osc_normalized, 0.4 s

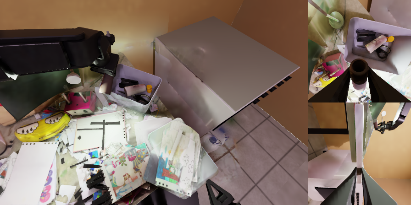R 189 -181 18, 87 49 -4, 4 2 100, 12. L 576 198 189, 22 3 -97, -21 -97 -8, 37. Base. Camera 218 24 565, 50 -1 -86, -1 -100 1

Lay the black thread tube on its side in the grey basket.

[0.000, 0.000, 0.000, 0.000, 0.000, 0.000, 1.00, 0.308, -0.178, -0.117, 0.077, 0.187, -0.167, 0.38, 0.000, 0.000, 0.000]
